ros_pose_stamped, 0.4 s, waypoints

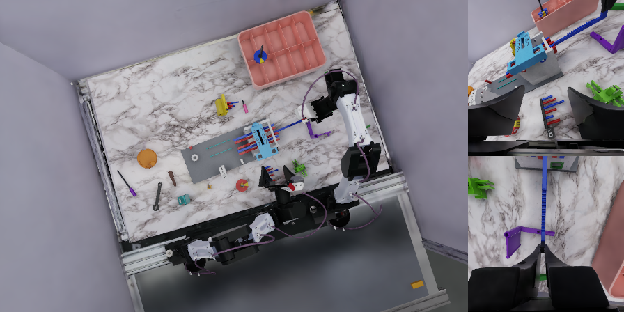R 360 -309 95, -11 53 -84, 99 16 -3, 8. L 203 -109 75, 98 -16 -10, -19 -91 -36, 89. Camera 228 49 1462, 5 -1 -100, -29 -96 0
right_pose: {position: {x: 0.3599, y: -0.3086, z: 0.0952}, orientation: {x: -0.627, y: -0.727, z: -0.171, w: 0.221}}
right_gripper: {position: 0.0077}
left_pose: {position: {x: 0.2035, y: -0.1089, z: 0.0754}, orientation: {x: -0.717, y: 0.196, z: -0.666, w: 0.069}}
left_gripper: {position: 0.0890}

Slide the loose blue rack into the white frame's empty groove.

right_pose: {position: {x: 0.3545, y: -0.3058, z: 0.1008}, orientation: {x: -0.626, y: -0.726, z: -0.177, w: 0.221}}
right_gripper: {position: 0.0000}
